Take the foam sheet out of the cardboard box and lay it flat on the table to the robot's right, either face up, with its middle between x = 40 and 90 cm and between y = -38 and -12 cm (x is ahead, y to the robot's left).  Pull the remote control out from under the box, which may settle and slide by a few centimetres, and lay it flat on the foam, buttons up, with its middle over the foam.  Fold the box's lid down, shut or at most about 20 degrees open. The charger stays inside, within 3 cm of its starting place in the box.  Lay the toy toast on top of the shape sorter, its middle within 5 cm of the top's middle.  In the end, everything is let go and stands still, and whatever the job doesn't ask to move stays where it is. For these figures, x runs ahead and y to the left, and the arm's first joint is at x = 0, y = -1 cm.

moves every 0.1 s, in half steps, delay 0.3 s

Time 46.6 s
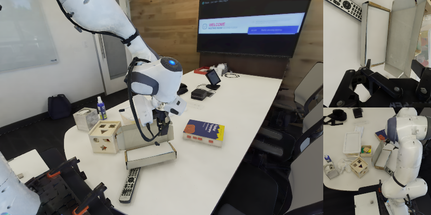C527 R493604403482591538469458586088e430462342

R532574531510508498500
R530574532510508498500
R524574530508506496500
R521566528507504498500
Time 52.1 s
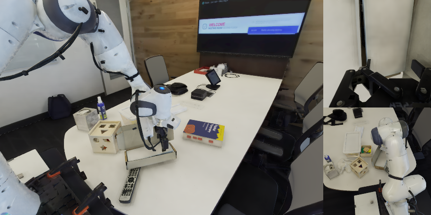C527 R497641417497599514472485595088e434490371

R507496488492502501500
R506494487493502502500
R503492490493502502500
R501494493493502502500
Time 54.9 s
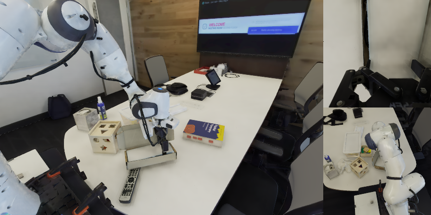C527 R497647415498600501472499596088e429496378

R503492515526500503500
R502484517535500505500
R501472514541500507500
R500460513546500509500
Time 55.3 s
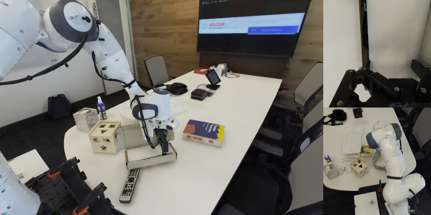C527 R497648415497600504473495596088e432496377

R497452510549498509500
R497446510551498510500
R495444509551500508500
R495444509549500509500
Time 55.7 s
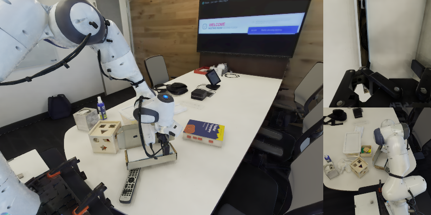C527 R498648416492597522475477594088e441495369

R494446508549498509500
R495448506549498509500
R493450505549500509500
R495452503545500508500
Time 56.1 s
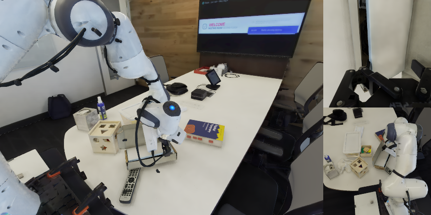C527 R498644417486589544478454586088e452492355

R495458503542500506500
R495470503527500501500
R493480505517502498500
R494488508508502496460
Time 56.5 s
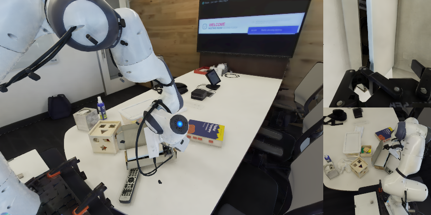C527 R498638418480575563481434572088e459492344

R492490509505500497460
R495490506504500498460
R497490503503502497460
R498492499503502497460
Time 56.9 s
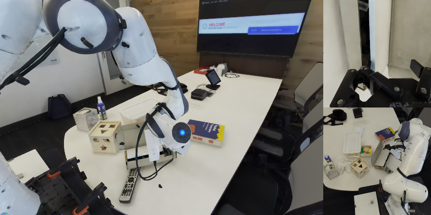C527 R498636417479569569482428567080e461492340

R498492499503502497460
R500490497503502497460
R500490497503502497464
R501490496501502498474
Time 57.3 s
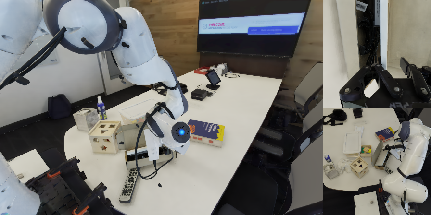C527 R497636418479569570482427566041e461492340

R501492496501500498483
R500492497498500499491
R498492499498500499493
R498494499498500499493
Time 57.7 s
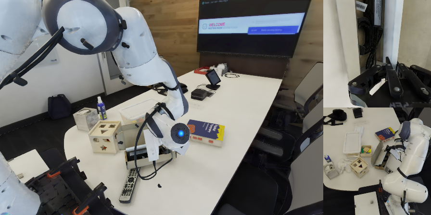C527 R497635418480568571482427565009e461492339

R500494497498500499493
hold
hold
hold
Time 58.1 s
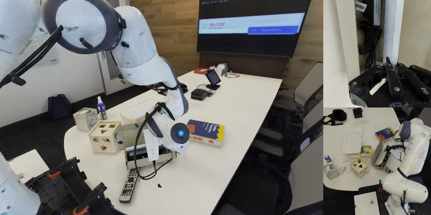C527 R497635418480568571482426565008e461491339

hold
hold
hold
hold
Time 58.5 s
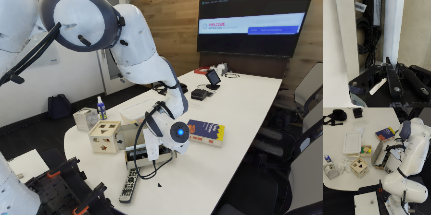C527 R497634418480568570481427566008e460490339

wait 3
R503474493
R505446484
R511424458
R515410430
R519422410
R519440400501496506492
R519456397499494507492
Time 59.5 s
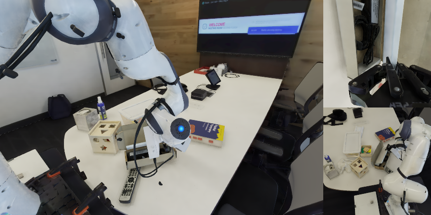C527 R499629416482569570480427566008e458486337

R509472422499494507492
R523484434499494507492
R535490441499494507492
R552494439498492506492
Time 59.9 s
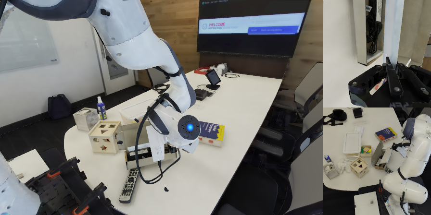C527 R505620402483569570480428566008e455479331

R549496452501494506492
R562506465501494506492
R573520474501492506492
R586532477499492507492
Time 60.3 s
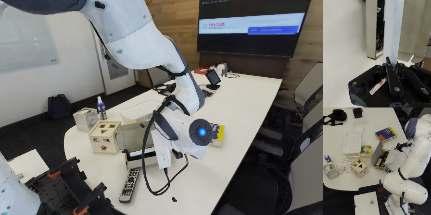C527 R510619392481570569479429567008e456478328

R574534482499492507492
R578540483499494507492
R582542482499492507492
R592544479498492506492
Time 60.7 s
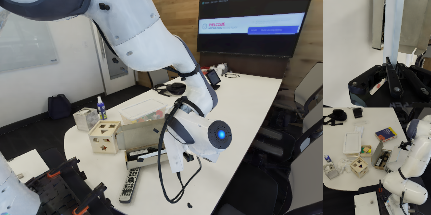C527 R520618387480570568477429566008e458481326

R578540481498492506492
R576550482498492506492
R575560481499492507492
R578568481499492507492
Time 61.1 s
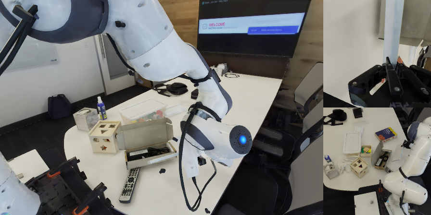C527 R531621385479571568476429566008e463489326

R558560483499494507492
R543568486498494506492
R529570490498494506492
R522568492498494506492
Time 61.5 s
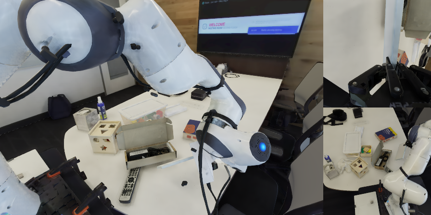C527 R541626383478571567474429566008e468499325

R516562493497494507492
R512552492497494507492
R508546491497494507492
R505540491498496506492
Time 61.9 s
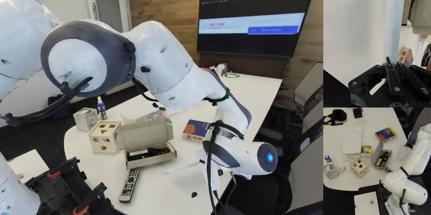C527 R546634382478571567474429566008e471508325

R500538490498496506492
R499536489498496506492
R498536490498496506492
R498536490498496506492
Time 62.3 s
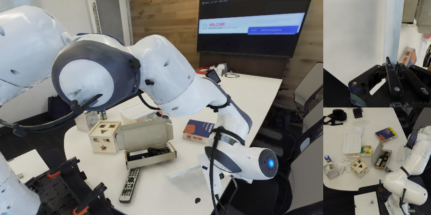C527 R547638382478571567474429566008e472514325

R498532490498496506492
R498526490498496506492
R498520490498496506492
R498518490498494506492
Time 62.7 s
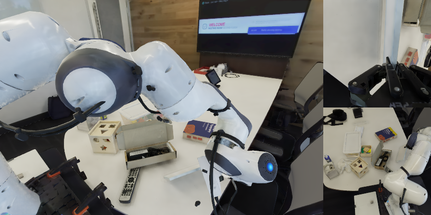C527 R547641382478571567474429566008e473516325

R496516492498494506492
R496516492498496506492
R499512494
R500506497
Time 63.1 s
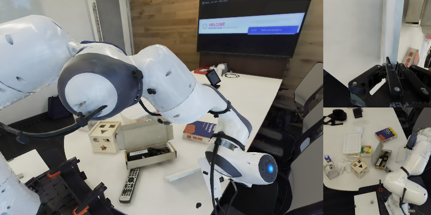C527 R547643382476570567474429566008e473518325

hold
hold
hold
hold
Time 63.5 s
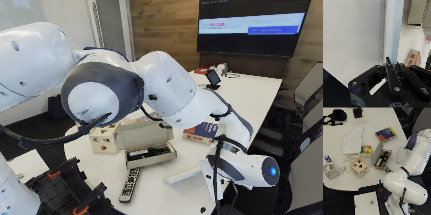C527 R547645381474570566475429566008e473521325

hold
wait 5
R497502500498500499540
R497506500498500499540
R497514500498500499540
